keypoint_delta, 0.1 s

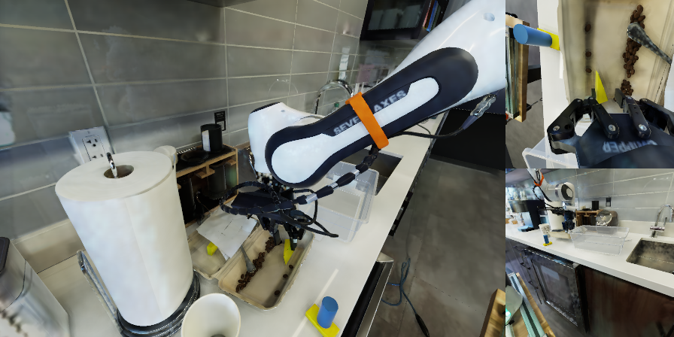R 92 418 375, 19 97 -13, -81 23 54, 43. Camera 635, 1 47 88, 100 -2 0

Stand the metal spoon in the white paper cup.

R492465490500503516502498503
